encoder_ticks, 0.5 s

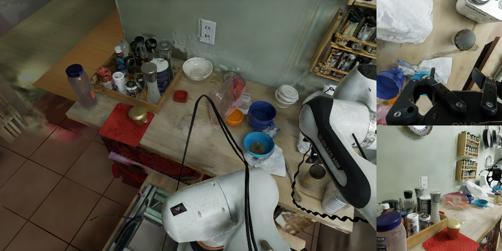R joints -135 64 106 -150 -61 107 -92, 340 -186 169, 1 4 -100, -96 -28 -2, 74. Camera -193 -16 878, 53 25 -81, 43 -90 0
513,2774,3258,339,1349,3263,999,74

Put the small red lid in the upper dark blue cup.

625,2731,3309,333,1399,3274,1143,74
